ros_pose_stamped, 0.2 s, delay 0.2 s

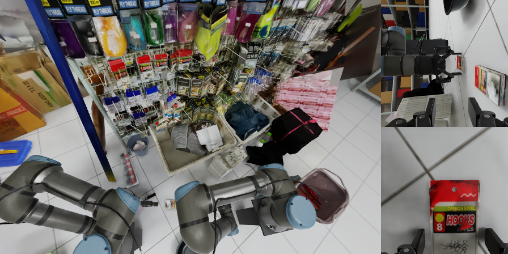R 114 -76 8, 0 0 -100, -99 17 0, 77. L 169 230 113, -17 -97 -17, 3 17 -98, 44. Camera 49 112 1250, 53 -16 -84, -16 -98 8
right_pose: {position: {x: 0.1135, y: -0.0759, z: 0.0078}, orientation: {x: -0.643, y: 0.766, z: 0.003, w: 0.001}}
right_gripper: {position: 0.0765}
left_pose: {position: {x: 0.1689, y: 0.2298, z: 0.1134}, orientation: {x: -0.064, y: -0.764, z: 0.640, w: 0.056}}
left_gripper: {position: 0.0442}

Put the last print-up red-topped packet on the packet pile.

right_pose: {position: {x: 0.1134, y: -0.0761, z: 0.0077}, orientation: {x: -0.643, y: 0.766, z: -0.001, w: 0.003}}
right_gripper: {position: 0.0688}
left_pose: {position: {x: 0.1689, y: 0.2301, z: 0.1134}, orientation: {x: -0.064, y: -0.764, z: 0.640, w: 0.056}}
